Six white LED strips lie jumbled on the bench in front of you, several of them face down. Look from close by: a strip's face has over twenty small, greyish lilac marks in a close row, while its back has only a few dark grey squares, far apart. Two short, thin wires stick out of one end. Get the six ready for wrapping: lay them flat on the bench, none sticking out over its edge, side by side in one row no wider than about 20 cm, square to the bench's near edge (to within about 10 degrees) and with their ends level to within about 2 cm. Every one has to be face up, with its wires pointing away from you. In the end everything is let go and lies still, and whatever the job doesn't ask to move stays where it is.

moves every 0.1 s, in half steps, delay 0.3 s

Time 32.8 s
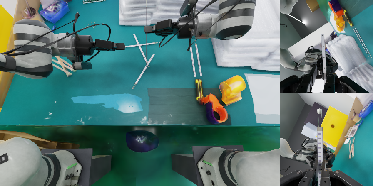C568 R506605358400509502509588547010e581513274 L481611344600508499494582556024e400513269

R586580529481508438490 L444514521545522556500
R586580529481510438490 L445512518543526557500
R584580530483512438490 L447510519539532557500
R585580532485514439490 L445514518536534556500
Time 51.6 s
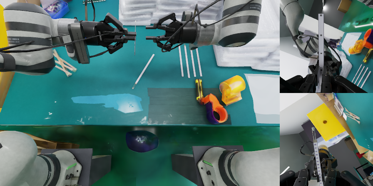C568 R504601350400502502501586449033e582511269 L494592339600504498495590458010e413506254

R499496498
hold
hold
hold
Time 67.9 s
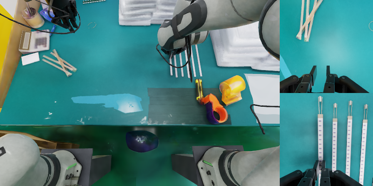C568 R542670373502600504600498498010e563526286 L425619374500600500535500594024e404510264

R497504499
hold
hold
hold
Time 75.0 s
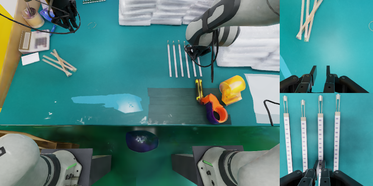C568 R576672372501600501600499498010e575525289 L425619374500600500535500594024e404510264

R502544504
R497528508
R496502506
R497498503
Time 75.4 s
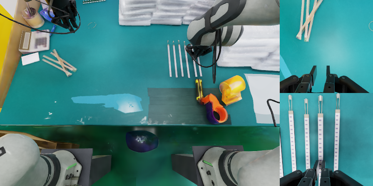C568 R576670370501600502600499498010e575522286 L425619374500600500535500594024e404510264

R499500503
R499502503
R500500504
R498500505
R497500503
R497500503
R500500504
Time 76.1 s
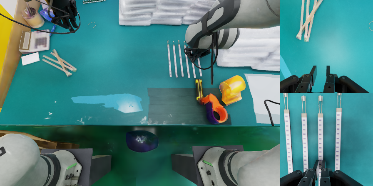C568 R576674371501600502600499498010e575525289 L425619374500600500535500594024e404510264

R499500503
R499500503
hold
hold
R499496503
R499492503
R501494506
R501496508
R502500505
R503504501
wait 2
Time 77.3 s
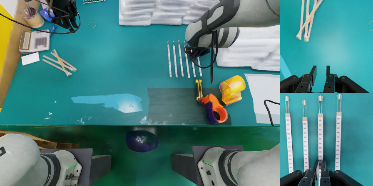C568 R575674372500600502600500498010e575525289 L425619374500600500535500594024e404510264

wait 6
R501500497500500500515
R499500498502500499515
R499484498502500499515
R496470502500500500506
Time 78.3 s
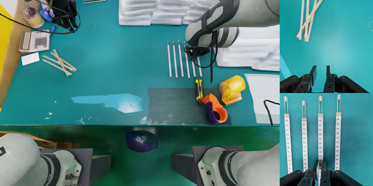C568 R576674373500600502600500498010e575526289 L425619374500600500535500594024e404510264

R494434496
R496410491
R485392472
R479388459497500499500
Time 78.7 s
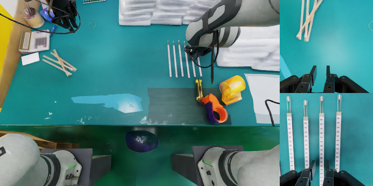C568 R575672372500600502600500498025e575524288 L425619374500600500535500594024e404510264

R477386453
R480384456497500499500
R488418468
R491448480
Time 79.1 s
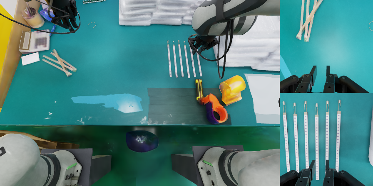C568 R572650366500600501600500499025e577513272 L425619374500600500535500594024e404510264

R498484496
R500494500
R501494502
R501494502
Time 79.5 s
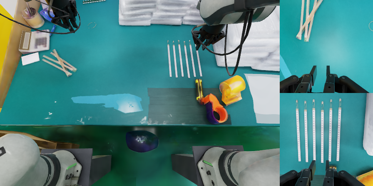C568 R569635360500600500600500499025e579507259 L425619374500600500535500594024e404510264

R501494502
R501494502
R499496503
hold
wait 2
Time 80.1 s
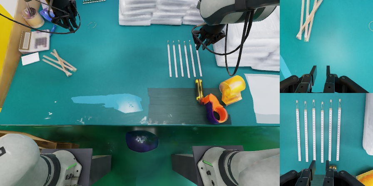C568 R569635360500600500600500499025e580507258 L425619374500600500535500594024e404510264

hold
hold
hold
hold
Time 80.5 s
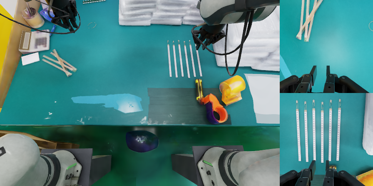C568 R569634360500600500600500499025e579507258 L425619374500600500535500594024e404510264

hold
hold
hold
hold
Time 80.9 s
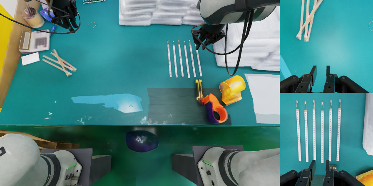C568 R569634360500600500600500499025e579507258 L425619374500600500535500594024e404510264

hold
hold
hold
hold
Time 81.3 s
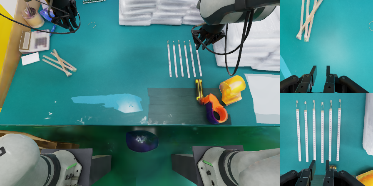C568 R569634360500600500600500499025e579507258 L425619374500600500535500594024e404510264

done
